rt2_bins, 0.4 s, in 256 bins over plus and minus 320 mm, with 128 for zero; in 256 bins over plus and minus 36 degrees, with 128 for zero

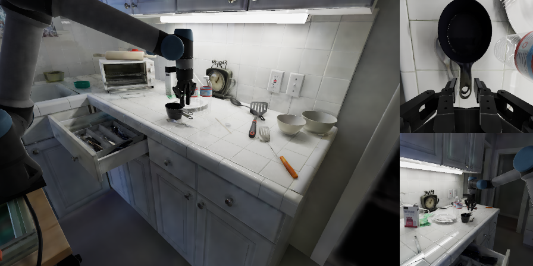R 652 -112 317, 0 -1 -100, 100 5 0, 26. Camera 67 -769 620, 64 61 -47, 70 -72 2

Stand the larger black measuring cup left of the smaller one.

0 128 128 128 128 128 128 172
